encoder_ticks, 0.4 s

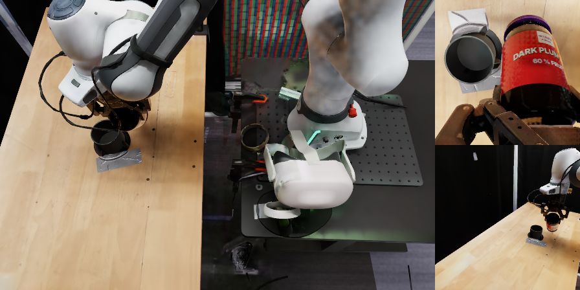R joints 31 4 -20 -135 3 137 -92, 489 89 155, -4 0 -100, -99 -15 4, 72. Camera 232 507 860, 4 -45 -89, -100 -7 0
2396,2095,1816,514,2081,3611,1006,72

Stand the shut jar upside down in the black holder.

2322,2165,1813,646,2351,3510,739,32
